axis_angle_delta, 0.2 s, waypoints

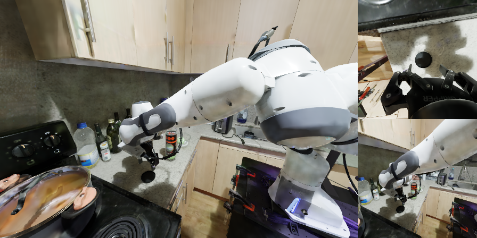R 613 237 79, 1 -1 -100, 100 4 1, 87. Camera 214 563 523, 50 -80 -33, -84 -54 2

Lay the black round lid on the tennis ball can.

position: 0.0 0.0 -1.0; rotation: 0.79 0.60 0.14 1.0; gripper: 8.7
